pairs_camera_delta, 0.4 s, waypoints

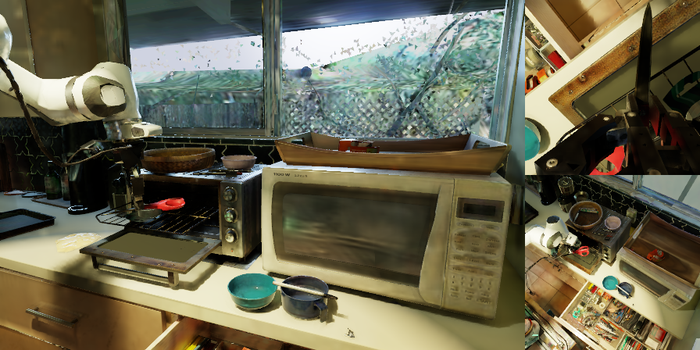R -321 76 837, 10 98 20, -51 -12 85, 18. Camera 436, -1 -98 -19

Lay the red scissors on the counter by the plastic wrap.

position x=-144 y=-16 z=+59 rotation rx=+1.6 ry=-19.6 rz=-2.8 grip=-18
